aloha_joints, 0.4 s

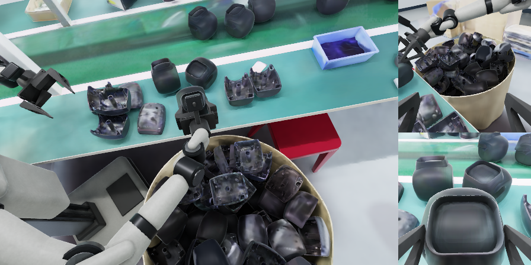R joints -45 55 -45 -85 55 -1 -46, 575 -154 139, 43 85 -32, 89 -45 -1, 81. L joints -87 99 -107 -137 54 -25 -36, 259 60 248, 26 -95 -19, -96 -25 -9, 89. Camera 408 -480 752, 18 36 -92, 77 -63 -10
[-1.510, 1.725, -1.870, -2.391, 0.935, -0.444, -0.629, 0.99, -0.784, 0.954, -0.792, -1.480, 0.959, -0.018, -0.809, 0.90]

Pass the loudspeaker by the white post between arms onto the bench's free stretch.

[-1.510, 1.725, -1.870, -2.391, 0.935, -0.444, -0.629, 1.00, -0.744, 0.934, -0.798, -1.462, 0.929, -0.051, -0.782, 0.44]
